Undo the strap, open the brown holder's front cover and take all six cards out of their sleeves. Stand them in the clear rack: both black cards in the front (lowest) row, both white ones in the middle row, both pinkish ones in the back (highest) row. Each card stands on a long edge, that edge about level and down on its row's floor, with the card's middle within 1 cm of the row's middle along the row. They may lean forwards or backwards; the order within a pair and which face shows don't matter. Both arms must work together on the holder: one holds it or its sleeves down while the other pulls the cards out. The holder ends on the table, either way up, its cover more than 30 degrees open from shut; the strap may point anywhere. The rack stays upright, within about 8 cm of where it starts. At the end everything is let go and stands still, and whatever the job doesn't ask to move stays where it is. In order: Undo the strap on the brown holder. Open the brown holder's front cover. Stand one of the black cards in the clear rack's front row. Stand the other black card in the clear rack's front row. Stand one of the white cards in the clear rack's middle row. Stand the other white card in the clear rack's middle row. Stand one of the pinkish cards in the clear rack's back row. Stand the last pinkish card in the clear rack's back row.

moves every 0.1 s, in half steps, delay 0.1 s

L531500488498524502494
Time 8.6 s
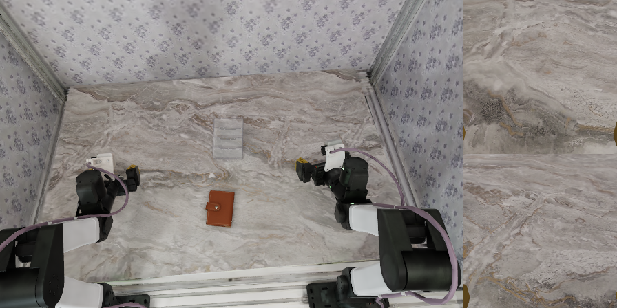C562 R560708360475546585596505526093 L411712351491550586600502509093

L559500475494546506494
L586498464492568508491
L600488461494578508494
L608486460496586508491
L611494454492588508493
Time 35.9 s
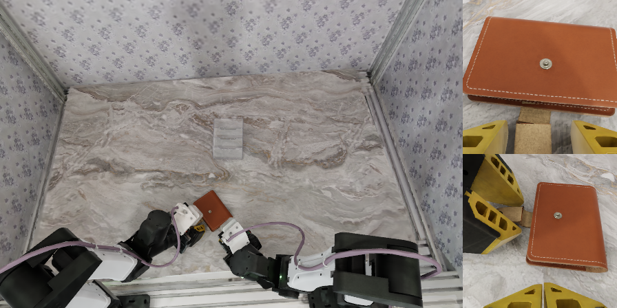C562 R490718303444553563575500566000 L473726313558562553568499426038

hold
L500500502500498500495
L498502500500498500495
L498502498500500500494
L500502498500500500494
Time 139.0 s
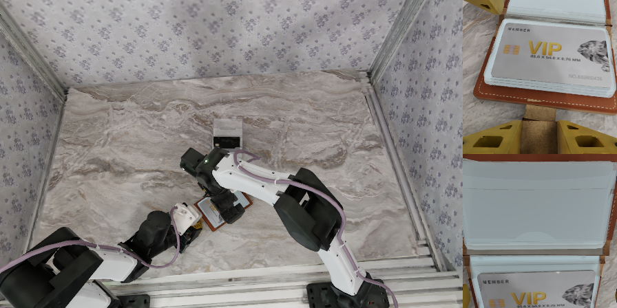C562 R491724326501600497559497419092 L473726314558561554569500427020

R498516508
R500518508
R502520506
R504518504
R504516504
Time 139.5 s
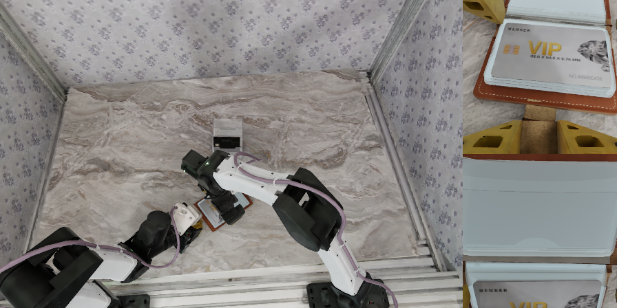C562 R491726326500600498560499420092 L473726314558561554569500427020

R504514504
R504512504
R506512502
R506512502
R506512502
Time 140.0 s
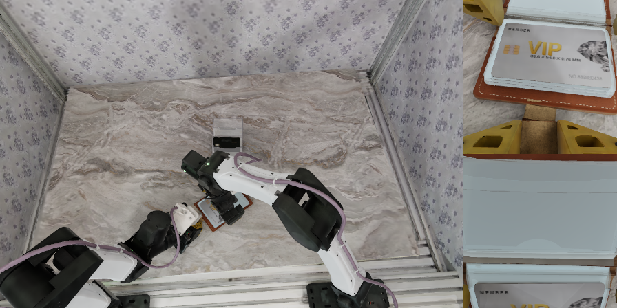C562 R491727327499600498560499420092 L473726314558561554569500427020

R504510502
R502508500
R500508496
R500504496
hold
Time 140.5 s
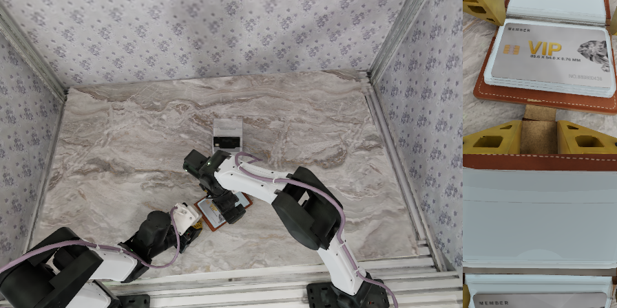C562 R492728327499600498560499420092 L473726314558561554569500427020

hold
R500500498500500500494
R500500500500500500494
R500500500500500500488
R502500498498500500489
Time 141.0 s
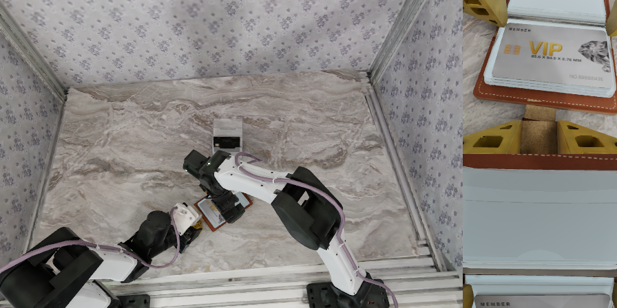C562 R491728327499600498560499420086 L473726314558561554569500427020

R502500498498500498491
R502500498498500498494
R502500498498500498494
R502500498498500498504
hold
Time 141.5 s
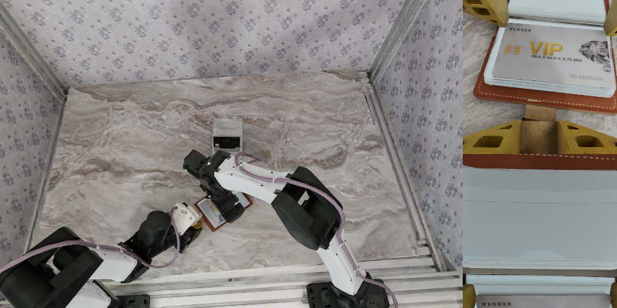C562 R491728327499600498560499420084 L473726314558561554568500427020

hold
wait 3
R504494500498500502500
R506486504496500504500
R512484509491500512500
R517480513487500519500
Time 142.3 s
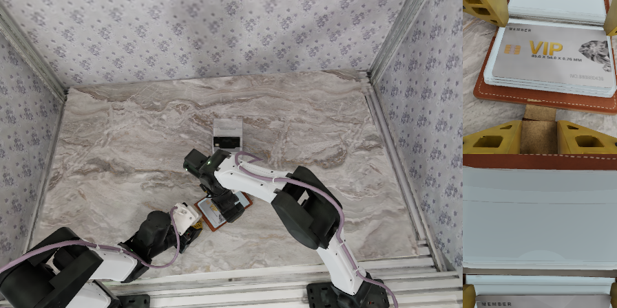C562 R491728327498600496560498420084 L473726314558561554569499427020

R525480517485500523500
R533480522487500523500
R543480528495500514500
R550482535506502502500
R544480532512500495500
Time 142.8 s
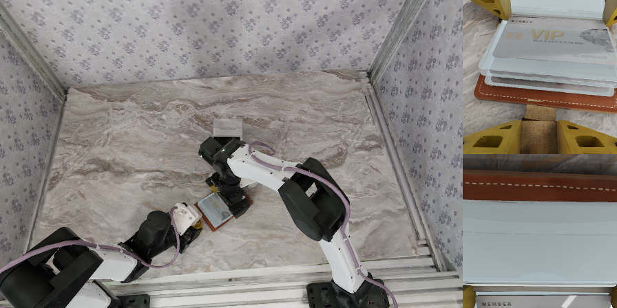C562 R494728329484597481560495420084 L473726314558561554568499427021

R546482532521498487500
R552480537527498477500
R558480541532500470500
R566478548536500466500
R575478554540500460500
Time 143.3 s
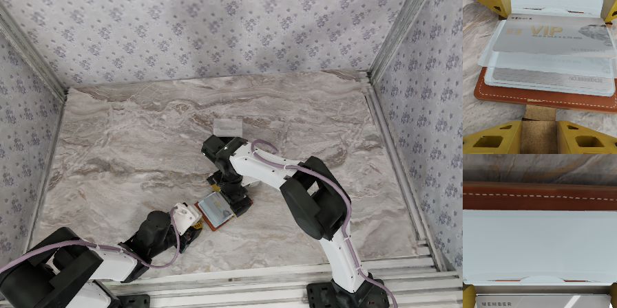C562 R494728329484597482561495421084 L473726314558561554568500427020

R583478558538500460500
R587478563534504462500
R583472556523504475500
R573466550515504487500
R556450541512492493500
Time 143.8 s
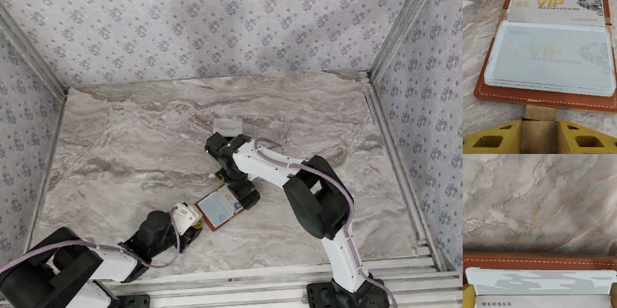C562 R504728337499600494560496420084 L473726314558561554568500427020

R538432534512478497500
R511414529524462491500
R492398534537452488500
R482400541553452483500
R472408545561454479500
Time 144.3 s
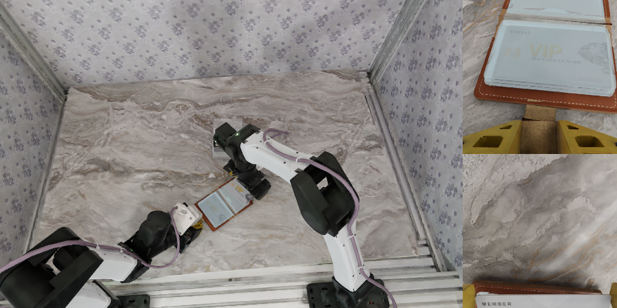C562 R510723342506600498570494429084 L473726314558561554568500427020

R467416550569456478500
R465420562575458480500
R462418572579460482500
R462416574581462484500
R458414574583462486500
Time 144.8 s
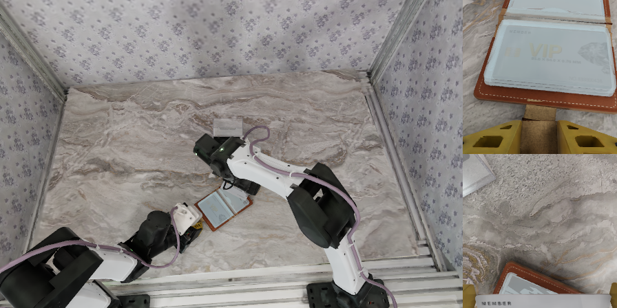C562 R505717347519593532589498454084 L473726314558561554568500427020

R456410574585462486500
R452404574587462489500
R446394575589460491500
R442388575589462493500
R440380573588462495500
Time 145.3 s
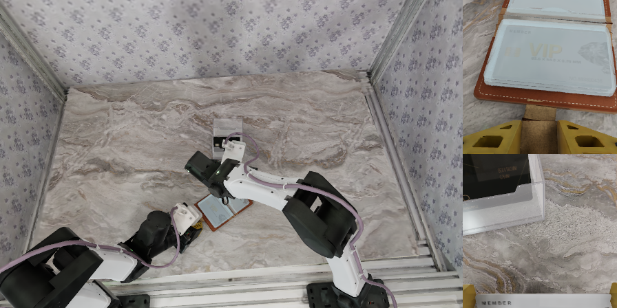C562 R501716353519576561597493478084 L473726314558561554568500427020

R447382559574474504500
R460386544558488511500
R466388534545496518500
R475398523537502520500
R479406517533502520500
